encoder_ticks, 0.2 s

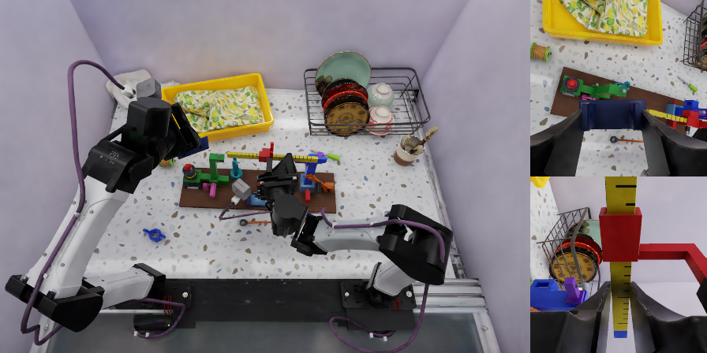R joints 64 90 39 52 57 -90, 301 -52 232, 99 13 0, 0 -2 100, 18. L joints -26 68 86 -55 -19 -38, 297 196 331, 82 -5 -57, 18 -93 33, 56. Camera -159 8 966, 49 -1 -87, 0 -100 1
2780,3072,2487,2642,2695,1027,18,1747,2826,3032,1421,1834,1620,56

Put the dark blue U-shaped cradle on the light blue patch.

2727,3130,2572,2610,2626,1021,3,1748,2810,3015,1404,1839,1613,41
